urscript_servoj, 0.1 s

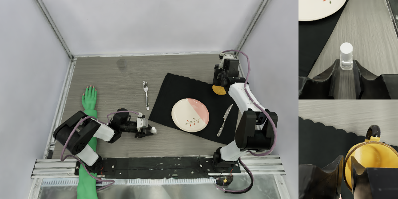R joints -5 88 65 -18 1 0, 421 -337 143, 75 -7 -66, -8 -100 0, 10. L joints -38 93 17 50 50 21, 173 22 41, -1 -96 -27, -100 1 -1, 20. Camera -160 14 945, 50 2 -86, -1 -100 -3
servoj([-0.0907, 1.5443, 1.1297, -0.3080, 0.0225, 0.0055]) # right
rq_move(226) # right
servoj([-0.6546, 1.6223, 0.2916, 0.8771, 0.8753, 0.3666]) # left
rq_move(198) # left

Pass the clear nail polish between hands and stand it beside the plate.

servoj([-0.0575, 1.8215, 1.3804, -0.3108, 0.0190, 0.0086]) # right
rq_move(255) # right
servoj([-0.6965, 1.4022, 0.4235, 0.5528, 0.7779, 0.3193]) # left
rq_move(255) # left
